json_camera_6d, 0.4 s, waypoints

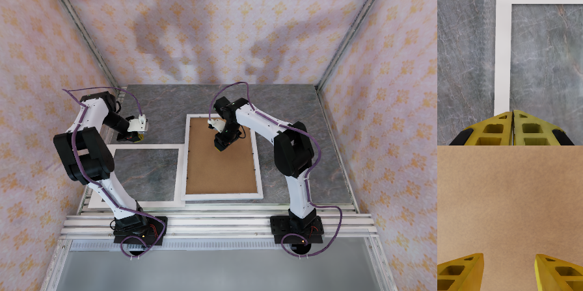R 23 1 887, -22 55 81, 67 -52 54, 38. L -336 -34 863, 40 41 82, 3 89 -46, 0. Camera 852, 0 -49 -87
{"right": {"position": [0.023, 0.001, 0.887], "rotation": [-0.711, -0.656, 0.251, 0.667, -0.517, 0.536], "gripper": 0.038}, "left": {"position": [-0.336, -0.034, 0.863], "rotation": [0.917, -0.210, -0.340, 0.031, 0.886, -0.462], "gripper": 0.000}}

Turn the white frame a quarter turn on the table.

{"right": {"position": [-0.057, 0.079, 0.843], "rotation": [-0.221, -0.837, 0.500, 0.973, -0.157, 0.168], "gripper": 0.051}, "left": {"position": [-0.332, -0.019, 0.861], "rotation": [0.913, -0.212, -0.349, 0.011, 0.867, -0.498], "gripper": 0.000}}
